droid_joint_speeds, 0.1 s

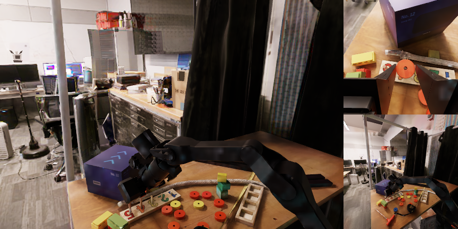R joints 15 127 114 -38 9 11, 570 123 86, 65 1 -76, 1 -100 0, 33. Camera 51 462 506, 71 -65 -27, -68 -73 -2

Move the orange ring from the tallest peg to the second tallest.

[-0.02, 0.00, -0.02, 0.01, -0.01, -0.01, 0.69]
